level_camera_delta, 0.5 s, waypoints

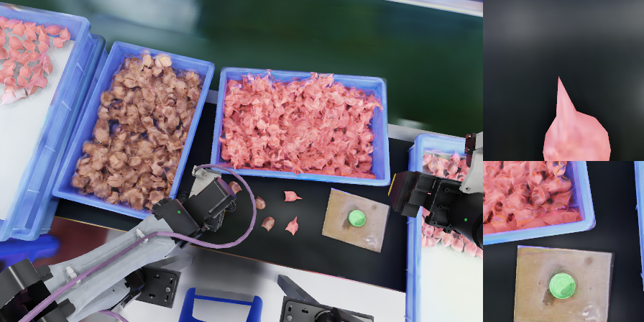R 299 453 68, 11 88 46, 98 0 -22, 93. L -93 754 78, 5 96 28, 97 2 -23, 54. Camera 772, 0 97 25, 100 0 0

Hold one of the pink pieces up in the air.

L504508504500501498500
